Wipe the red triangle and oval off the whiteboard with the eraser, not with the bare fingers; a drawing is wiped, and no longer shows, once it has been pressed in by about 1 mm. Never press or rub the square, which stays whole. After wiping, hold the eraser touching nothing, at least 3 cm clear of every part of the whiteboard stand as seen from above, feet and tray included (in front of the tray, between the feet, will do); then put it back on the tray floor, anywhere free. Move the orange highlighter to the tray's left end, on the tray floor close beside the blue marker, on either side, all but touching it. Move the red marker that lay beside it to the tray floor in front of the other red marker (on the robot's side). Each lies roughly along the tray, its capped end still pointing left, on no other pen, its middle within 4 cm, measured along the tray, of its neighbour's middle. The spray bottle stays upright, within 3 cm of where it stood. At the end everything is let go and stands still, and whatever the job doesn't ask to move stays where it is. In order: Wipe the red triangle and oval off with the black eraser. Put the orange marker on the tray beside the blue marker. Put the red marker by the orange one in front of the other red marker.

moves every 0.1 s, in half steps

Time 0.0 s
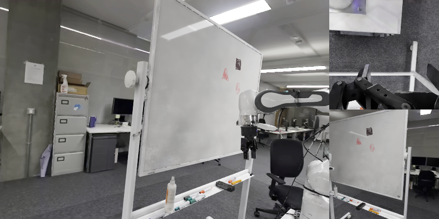C503 R612561451509597479425493434087e711491406

R508528545505500502500
R515558592510502506500
R524584633515502508500
R530598654513502509500
R532602660515500508500
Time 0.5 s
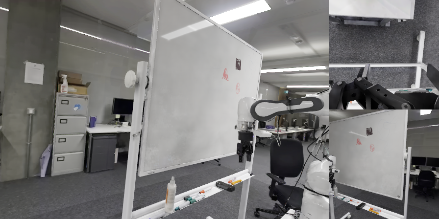C503 R614570466505599485424494435087e708490407

R531600658515500508500
R531598656516500510500
R530598654516500510500
R530598654518500509500
R531598656517498507500
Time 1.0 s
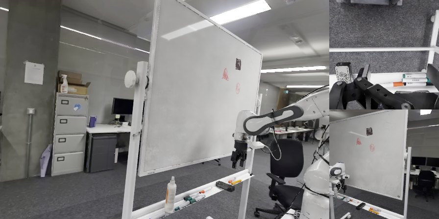C503 R619588495499600495423496437087e699485414

R529598657517498507500
R528600660517498507500
R527598653514500506500
R525598650513500505500
R523592640511498504500
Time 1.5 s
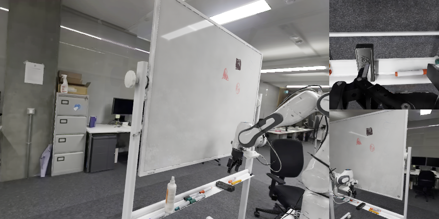C503 R625606521493600506422498438087e686482432

R518584634511498504500
R512576618507498501500
R509570602
R502548572
R498526547
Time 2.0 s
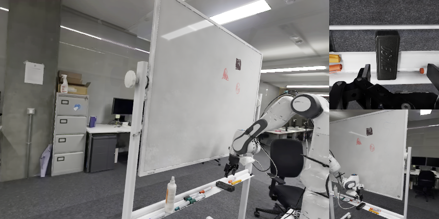C503 R628621540493599509422500438087e675484452

R496508529
R496496520
R498492514
R499492512
R501494511
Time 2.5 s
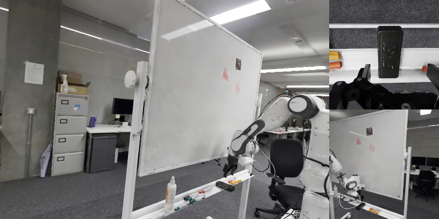C503 R628622542492599510422500437087e674485455

R502496508
R502498504
hold
hold
hold
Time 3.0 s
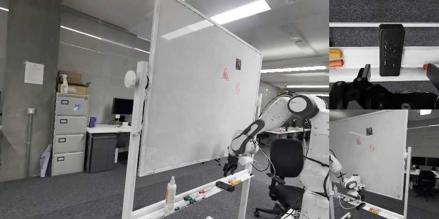C503 R628621543492599510422500437087e674485455

R504526498500500500484
R508552498500500500484
R512572497500500500487
R513582494
R511578495
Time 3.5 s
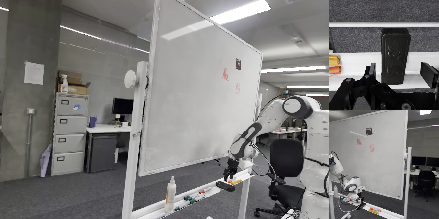C503 R629628543491599511422500437072e671487459

R507568497499502498500
R501554497
R495544498
R493528499
R490516498
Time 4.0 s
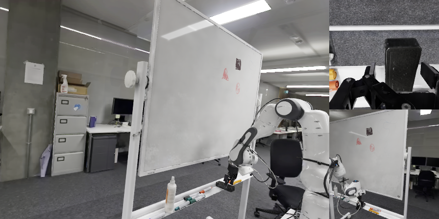C503 R631639543492599510421500438072e667490466

R489508501
R489502501
R491502500
R490502498
R492504497
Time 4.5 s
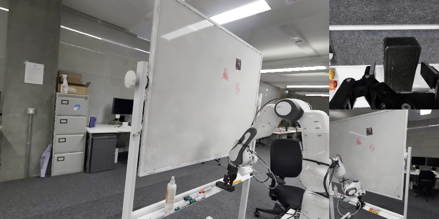C503 R630639543492599510422500438072e666491467

R497502499
R500502500
hold
hold
hold
hold
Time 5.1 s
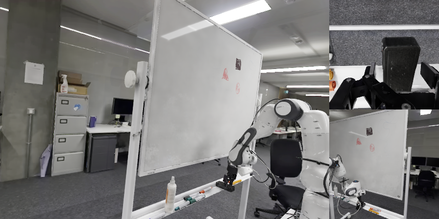C503 R630639543492599510422500438072e666491467

R500500500500500500460
R500500500500500500460
R500500500500500500460
R500500500500500500460
R500500500500500500460
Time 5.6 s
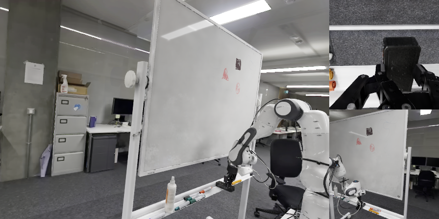C503 R630639543492599510422500438044e666491467

R500500500500500500460
R500500500500500500460
R500500500500500500460
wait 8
R504470494500502500490
R509442487501506502490
R516398479504516503490
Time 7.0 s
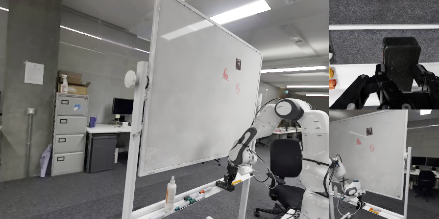C503 R629638543492599511422500438044e667491467

R524360471504526505490
R528322462507536505490
R531304450508544507490
R532296438510552511490
R533298435511556514490
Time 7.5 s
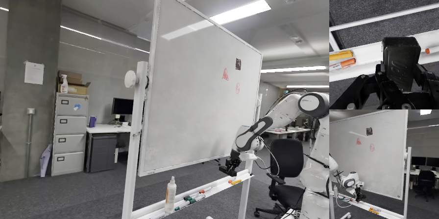C503 R630608542489598519409498458044e681483443

R529300435515560517490
R523302438517562521490
R516304441520564524490
R513306443521566525490
R508308447520566528490
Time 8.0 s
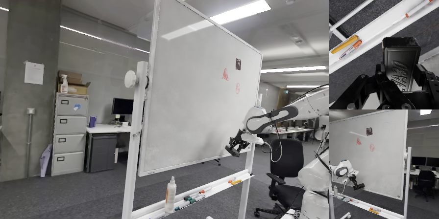C503 R630573538483593534402486489044e694485414

R503310452520564533490
R499308461520560537490
R495308467519556540490
R491308473516552543490
R487308477516548548490
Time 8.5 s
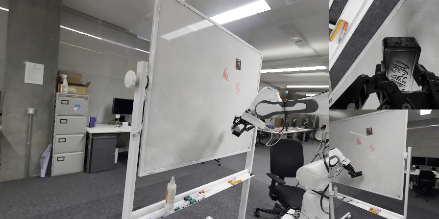C503 R626533533476579556411459519044e697495392

R482310482515544550490
R481310484513540551490
R479312488514538553490
R479312492514536553490
R473310500518534556490
